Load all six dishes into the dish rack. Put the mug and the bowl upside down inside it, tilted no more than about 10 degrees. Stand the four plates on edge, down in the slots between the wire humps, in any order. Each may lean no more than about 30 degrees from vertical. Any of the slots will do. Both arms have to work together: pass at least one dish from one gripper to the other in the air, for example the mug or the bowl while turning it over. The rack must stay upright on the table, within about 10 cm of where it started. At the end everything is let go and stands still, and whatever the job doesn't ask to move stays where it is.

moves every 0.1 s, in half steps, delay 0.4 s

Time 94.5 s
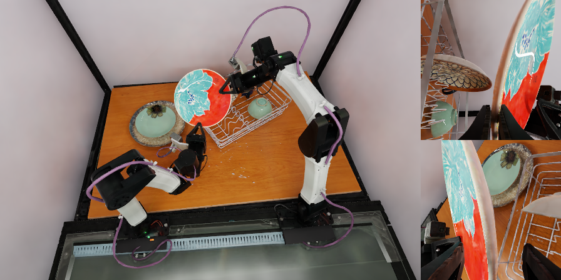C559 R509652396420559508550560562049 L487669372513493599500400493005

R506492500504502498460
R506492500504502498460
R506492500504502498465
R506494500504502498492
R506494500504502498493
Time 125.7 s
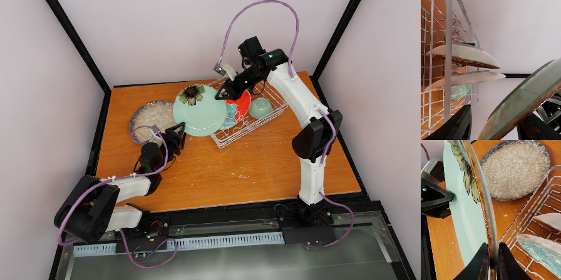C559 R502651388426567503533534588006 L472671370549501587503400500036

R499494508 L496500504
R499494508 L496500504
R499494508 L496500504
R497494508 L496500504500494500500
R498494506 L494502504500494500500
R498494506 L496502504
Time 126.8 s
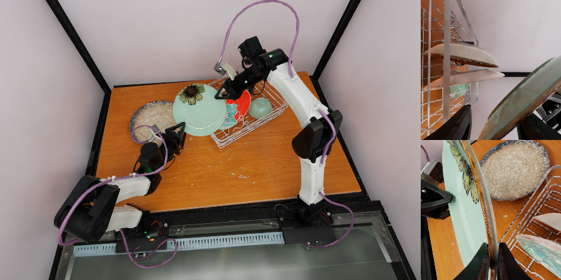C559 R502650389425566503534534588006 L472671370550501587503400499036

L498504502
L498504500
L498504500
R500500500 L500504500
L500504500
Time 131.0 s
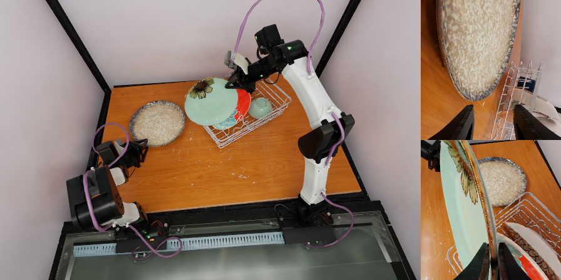C559 R511640392424563513513496599006 L427700369539543581514410541031

R548500498532488476495 L452506518507514511500
R556496502538486473495 L452502518507510511500
R562492507544484473495 L467492517511512509500
R565490513548482472495 L480478521513512507500
R563490517548484472495 L486470521516510505500
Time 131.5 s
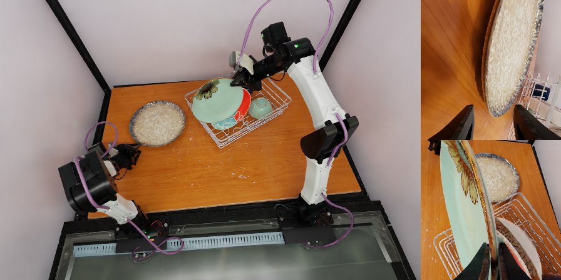C559 R516638392425564516504480598006 L417709369538551577517414549031

R553496514540486473495 L492462521518510505500
R545500512534490475495 L492460521520508504500
R539502509530492476495 L492460523520508504500
R535504509526494478495 L492458523520508504500
R535502511524496480495 L492462523518506503500
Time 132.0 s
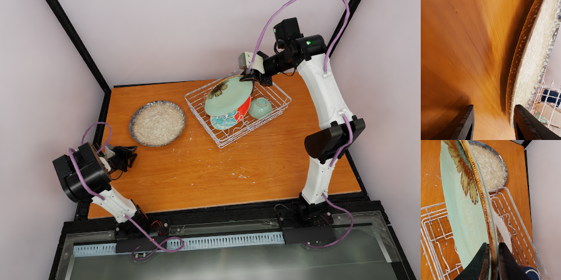C559 R524635395427564523491458590006 L412714368538556574520417552031

R533502511522498480495 L493470517514504503500
R533500511522500482495 L497480510510502503500
R531500512522500482495 L498486506506502502500
R527504510517502483495 L496490504506500504500
R523504508513502483495 L496492504
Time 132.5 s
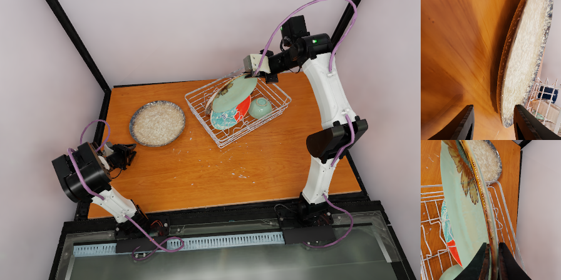C559 R528634398428564527482446582006 L412711370540552575522415548031

R520506506509504485495 L496494502
R518506503507506487495
R518510503505506486495
R518514503503506486495 L500506498
R518512503503506486495 L502506496
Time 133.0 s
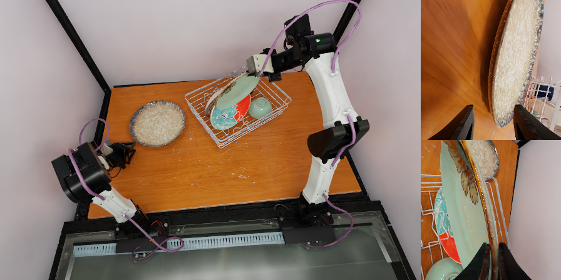C559 R530633399428563529479440577006 L411709371540550577523413544031

R516512503501506488495 L502506496
R512510501501506492495 L502506496
R506508498498504494495 L502506496
R502506498 L502506496
L502506496
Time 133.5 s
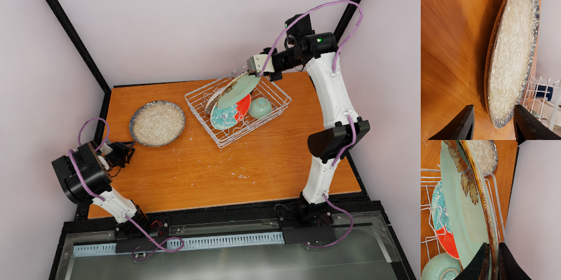C559 R531632400431565532477438575006 L411709372540549577524413543031

L502506496
L502506496
L502506498
hold
hold
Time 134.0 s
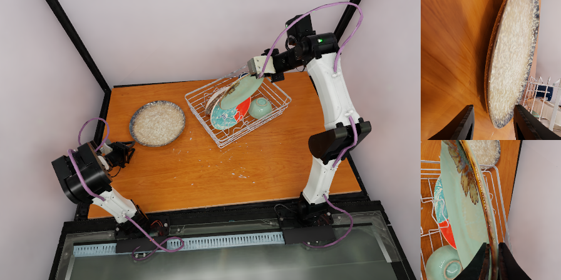C559 R533633399434567534477439576006 L411709372540549577524413543031

hold
hold
R498504502
R498506502
R498506502
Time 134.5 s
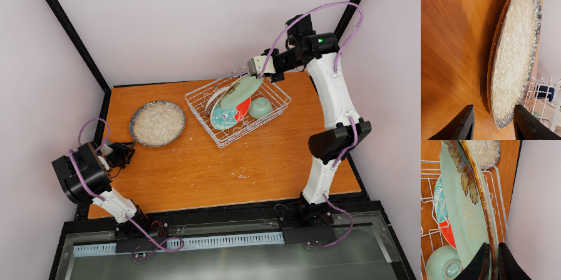C559 R533633399434567534477439576006 L411709371539550577524413544031

R497512508500500502495 L502504504
R495520514504500502495 L503508510502498500500
R493542517 L513516517
R491556515506502502495 L520526522
R491552509510502505495 L524530526
R491542507514502505495 L520526530
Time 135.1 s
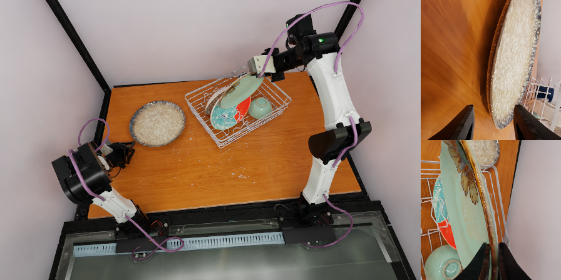C559 R532633400434567534477439575006 L411709372539550578524413544031

R491528507516502505495 L513518533
R491526507516504505495 L511512535
R492528503514502505495 L511510535
R494530498512502505495 L511506537500498498500
R497528492512502503495 L507502535
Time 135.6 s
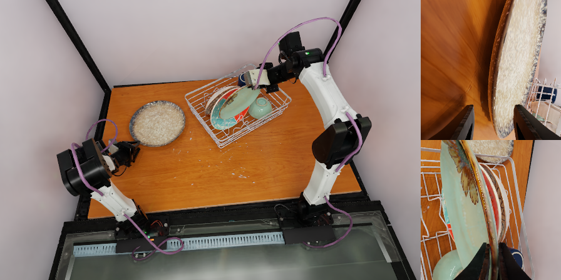C559 R532650401435570530476443579006 L415713375539550577524413543031

R499526488512502503495 L501500534
R499528484508502503495 L496498528
R501530486504502500495 L494498524
R496534496496504496495 L493498517
R492536501491504491495 L491498517
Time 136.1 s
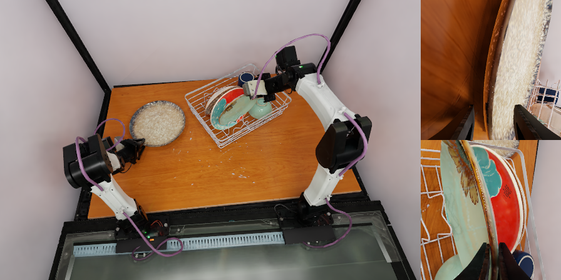C559 R532662401435569531476442578006 L420715379540550577523413544031

R490532505489502491495 L493498517
R487540507485502489495 L493498517
R487542509485502491495 L493498513
R490536505485502491495 L495498508
R490530501487502491495
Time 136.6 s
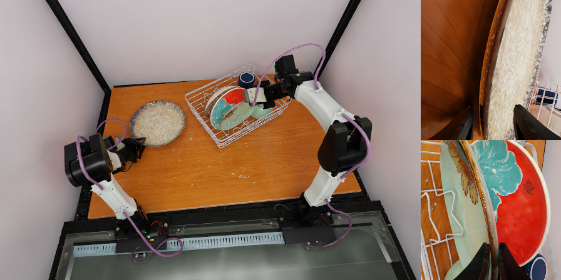C559 R532668399436570531476444579006 L420715380540550577522413544031

R488526501487502491495
R492524497489502493495
R492528497489502493495
R494532498489504493495
R494534500489504493495
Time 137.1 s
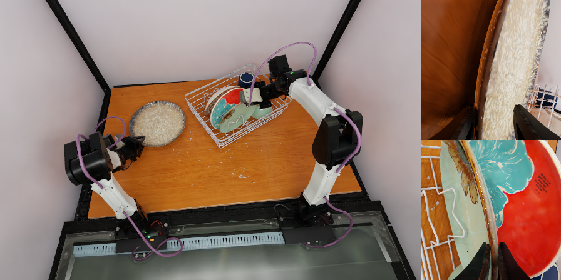C559 R531673401438574526473449582006 L419715382539549578523413544031

R496532498489502493495
R498532498491502493495
R500530498491502493495
R500530496492502493495
R500530496492502493495
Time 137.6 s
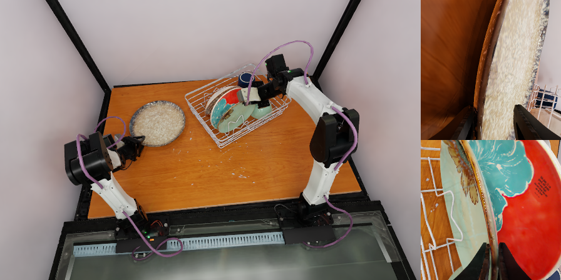C559 R529673402439575525473450583006 L419715382539549578523413544031

R500530496492502493495
R500530496492502493495
R500530496492502493495
R500528496492502493495
R500528496492502493495
R500528496492502493495
R500528496494500494495
R502528494494500494495
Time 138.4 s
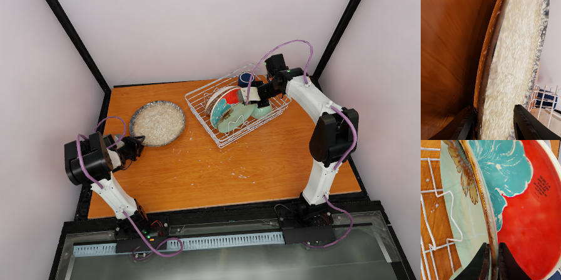C559 R529674402439575525473451583006 L419715382539549578523413544031

R502528494494500494495
R502528494494500494495
R502528494494500494495
R502528494494500494529 L500510498500502500481
R502528494494500494529 L498518494500502502481
R502516496496500496524 L498514496502502502476
R506486498500500502500 L500500500506502502487
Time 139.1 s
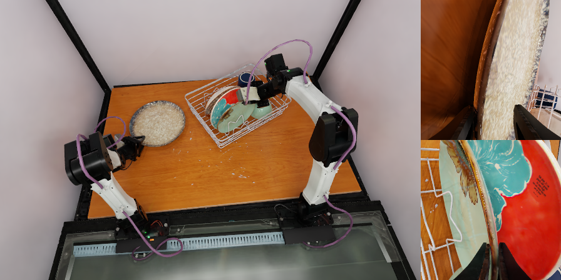C559 R529674403439575525474451583006 L419715382539549578523413544031

R512460499504502504500 L500498498504502500493
R516452497506500506500 L500496498504502502493
R529434492504502506500 L500484502508502503493
R539418489502502506500 L500474504512504503493
R539404483497508508500 L499442510520508506493
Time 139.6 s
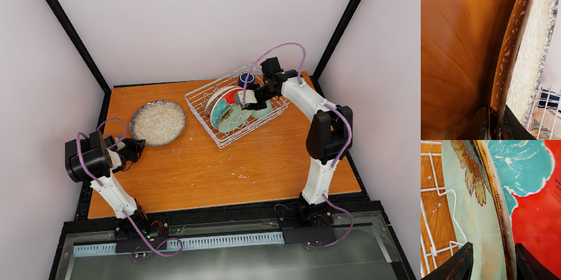C559 R528679403441578522472455585034 L419717382540550577523414545007

R538398477491514511500 L499412518530512506493
R527408466483520515505 L493384515536514507493
R515412459477526518505 L489364515538516507494
R509418461478526520500 L489358517542516507494
R505414460476530522500 L491336517552520504494
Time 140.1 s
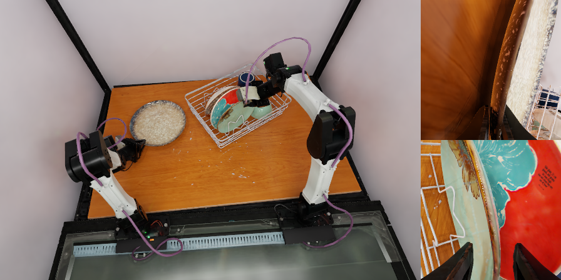C559 R531674403442578523474456586034 L419717382540550577523413544007

R505418466484522519500 L496342526554522504494
R504424472491516517500 L503350532556524504494
R506430476499508516500 L511360537556526506494
R502426470491514517500 L514338527562530503494
R502426472495512518500 L514340527562530503494
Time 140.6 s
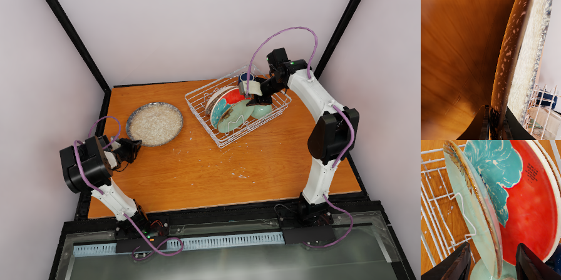C559 R532669401443580520488468594038 L416712378538552576521415548007

R502426474497510516500 L514340529562530503494
R502432476501504514500 L514350531560530505494
R502434476501504514500 L516354529558530505494
R500434478503502514505 L516358529558528507494
R500436478503502514505 L514360529558528507494
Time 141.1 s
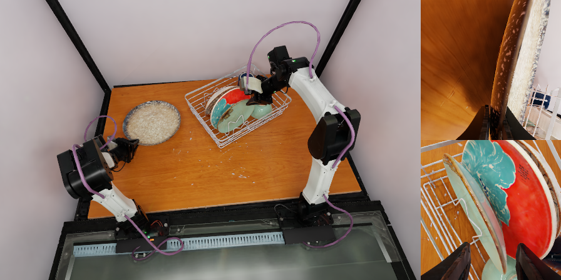C559 R533667400443580519497474597038 L414708378538550578519413546007

R498428474495512516500 L527336520568534501494
R500444480493512513500 L527338520566534501494
R499470488491510507500 L527340520566532501494
R502500494492506503500 L527352520564532505494
R499502492482514505500 L537340509570536500494
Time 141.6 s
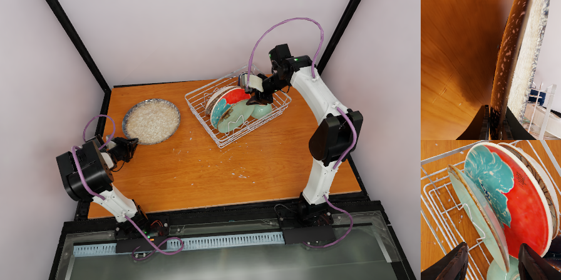C559 R532663398440578519500476597042 L414707377540548579518412544007

R498502494484512505500 L536348507566534499494
R500502496486510503500 L536354505562534501494
R496496494484514505500 L558352497564540501494
R496500496486512503500 L554360496562538505494
R493494491479518506500 L579356490566544501494
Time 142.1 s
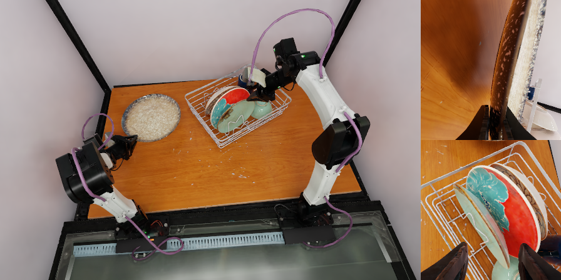C559 R532655395437575521508479598043 L415701379543540581516408537007

R492496493484512505500 L571362494562542505494
R492500495488508503500 L561368493560538507494
R491500493490508503500 L559370491560538509494
R489498489484512505505 L574364484562538507494
R491500491486510505505 L565372485558534509494
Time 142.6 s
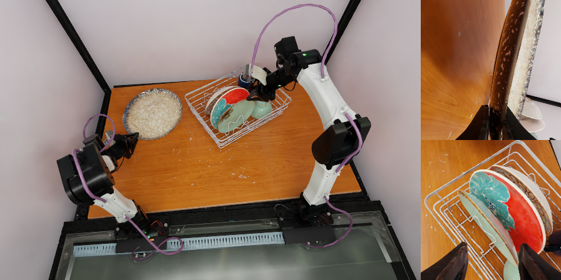C559 R532653394437575520517488598043 L419696378548530582511405529007

R489492489481514507500 L586366479560538507494
R491494491486510505500 L570372481557536511494
R489488489483514507500 L578368478560536509494
R487486487479516506500 L586366473561536509494
R489492489482514505500 L572374474557530511494
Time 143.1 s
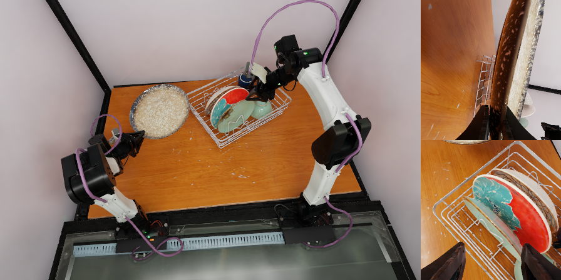C559 R531651393436575519524495597047 L427692378556522580508403521007

R489486487481516507500 L581372470559530511494
R489492487477518508500 L583370468560530509494
R489488483471524510500 L593374467560528507494
R485478481469526512500 L601380466560528507494
R485476483473524510500 L589386469558524507494
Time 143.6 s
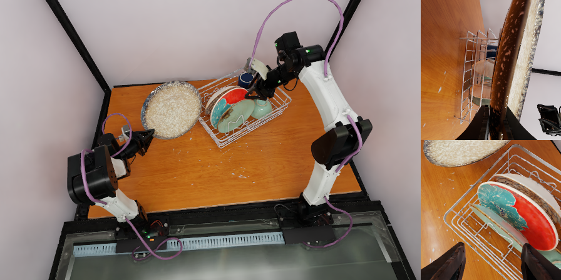C559 R530647391435574519533505594047 L439687376566514574506401514007

R484474479469526512505 L566392475558516507494
R484476479465530511505 L545394484556510504494
R480474476459534513500 L523396492554502504494
R476472476457536515500 L510398495552498502494
R473478480457536515500 L502398496552498502494
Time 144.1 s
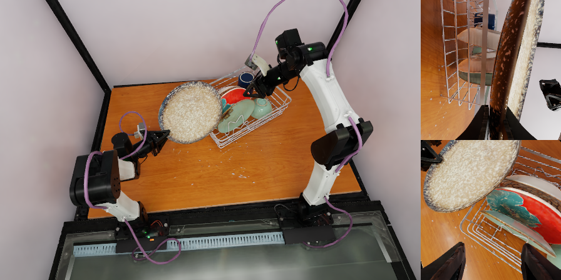C559 R529643389433572518545521587048 L457683371578509562506400507007

R473486484459534513500 L500400496552498502494
R477494490463528509500 L502398494552500502494
R480496494469524508500 L503398492552502504494
R480498496473520506500 L503402492552502504494
R480508500476518504500 L503412492550502504494
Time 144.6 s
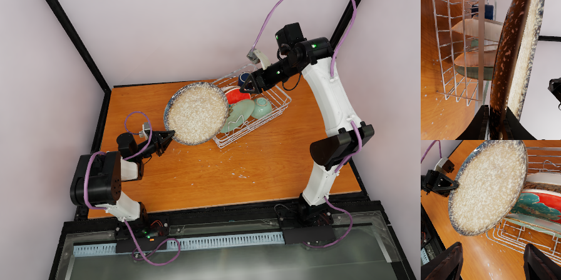C559 R526636384430570517558541570051 L460682371579509561506400506007

R480510502476516504500 L502430494542502503493
R480510504478514504500 L502452496532502503493
R481510507480514502500 L500466498524500502493
R483516509486510501500 L500472502518498501494
R485524511488504499500 L498480504514496501493
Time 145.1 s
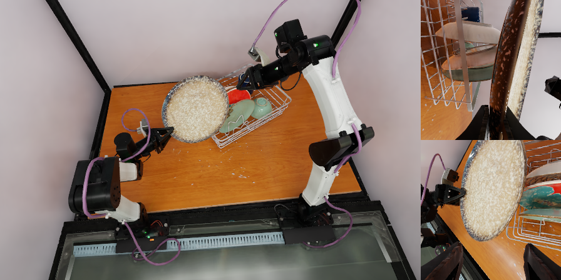C559 R523632381429568516564555554051 L460675370579502562506400495007

R489528515492502497500 L498488504508496501493
R491528517494500498500 L496492506506496500493
R491528517 L496492506506496500494
R491528517 L496492506506496500493
R491526515 L496492506506496500493
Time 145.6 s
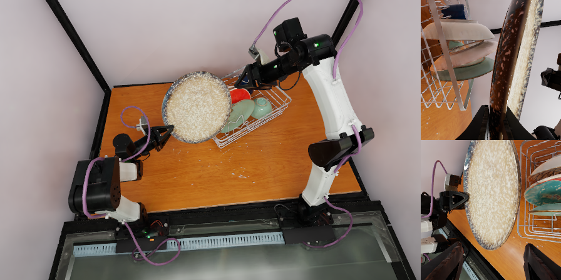C559 R521629380427567516566560545052 L461670369581497559507401485007

R493522513 L496494506504496500493
R495514510 L496494504
R498504504 L498494504
L500494502
L500494500
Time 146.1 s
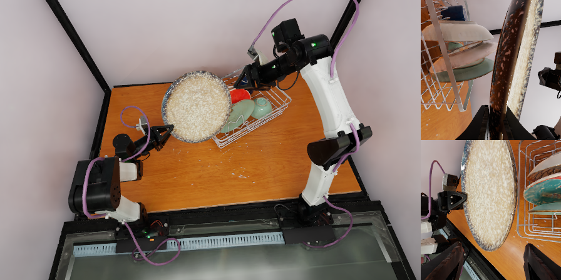C559 R521632381428568515566561543052 L461670369580496560507401485007

L500494500
L500496500
L502496500
L502496500
L500496500
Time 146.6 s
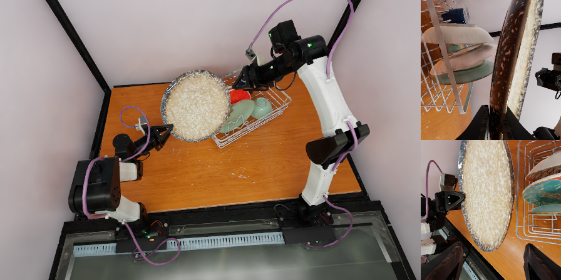C559 R520633382428568514566561543052 L461670370579496561507401485007

L500496500
L500496500
L502496500
R493508508500500504500 L500496500
R485520517497500508500 L500496500
R472542526493500511500 L500496500
R464544527493500515500 L502494500
R464534525493500517500 L502496500
R462520519497502516500 L500496500
R463508513501502514500 L500496500
R463512509499502510500 L500494500
R467506505499502508500 L500496500
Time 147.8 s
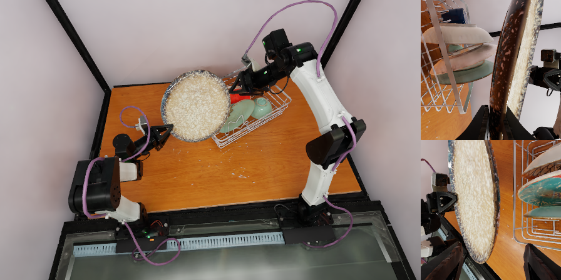C559 R517643385428568510566564539052 L461670370579496561507401485007

R475498506501502508500 L500494500
R482500505500502506500 L500496500
R484504501 L502494500
R486504499 L500494500
R484506497496500502500 L500496500
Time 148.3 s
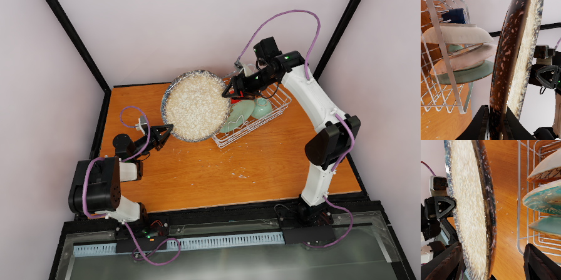C559 R511648387425566509563567539052 L461670370579496561507401485007

R488504497 L500496500
R492496499 L502496500
R494496504 L500496500
R498496504498504502460 L500496500
R498496504498504502460 L500496500
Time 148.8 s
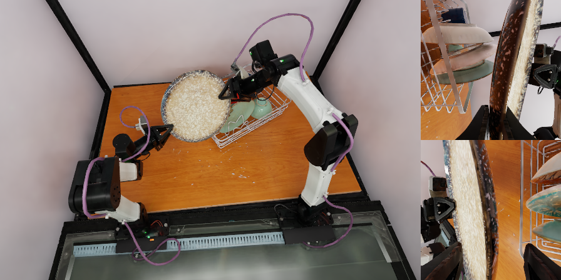C559 R509651386424565508562568539052 L461670370580496560507401485007

R498496504498504502462
R498498504498502502488
R496496502500500502493
R496498502500500502493
R496498502500500502493
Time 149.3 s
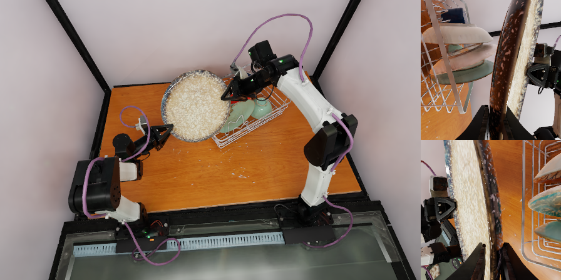C559 R508651386424565508563568538010 L461670370580496560507402484007

R496498502
R496498502
R498498502
R498498502
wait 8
R492480499503496508493 L500512498494500500533
R488462497507494515493 L502524496488502499533
R482446495513492519493 L502540494480502498528
R479420490520486526493 L503566492464502497500
R481418490522486526493 L491566483464504497500
R481420490522486526493 L480566474464504497500
